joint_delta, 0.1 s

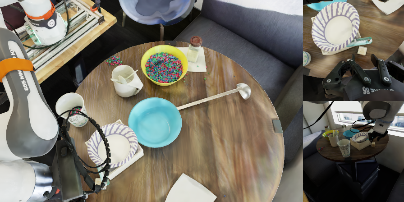R joints -37 47 6 -65 24 109 79, 687 -332 69, 22 39 -90, 85 -53 -2, 54. Camera 890 -287 786, -30 34 -89, 75 67 0

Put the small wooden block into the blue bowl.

R515521503474507562492501
